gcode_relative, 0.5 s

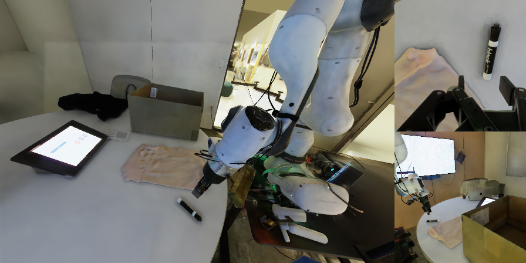R 403 246 94, 22 -11 -97, 48 88 1, 50. Camera 442 538 513, 3 -85 -52, -98 -13 15

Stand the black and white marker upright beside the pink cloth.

G91 G1 X5.1 Y7.6 Z-8.4 A0.2 B-0.1 C-0.3 S49.6
